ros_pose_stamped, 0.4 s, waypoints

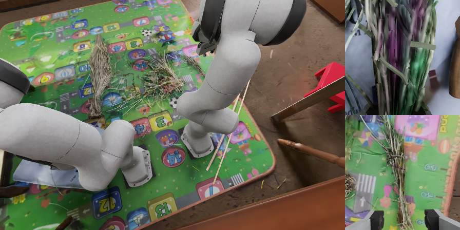R 418 -486 190, 0 1 -100, 13 -99 -1, 46. L 158 481 54, 0 -1 -100, 72 -69 1, 29. Camera -139 6 860, 34 -14 -93, -39 -92 0
right_pose: {position: {x: 0.4178, y: -0.4860, z: 0.1896}, orientation: {x: -0.998, y: -0.065, z: 0.000, w: 0.005}}
right_gripper: {position: 0.0464}
left_pose: {position: {x: 0.1577, y: 0.4811, z: 0.0544}, orientation: {x: 0.920, y: 0.392, z: -0.002, w: 0.005}}
left_gripper: {position: 0.0291}

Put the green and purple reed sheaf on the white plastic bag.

right_gripper: {position: 0.0463}
left_pose: {position: {x: 0.1587, y: 0.4896, z: 0.0469}, orientation: {x: 0.922, y: 0.387, z: 0.000, w: 0.001}}
left_gripper: {position: 0.0586}
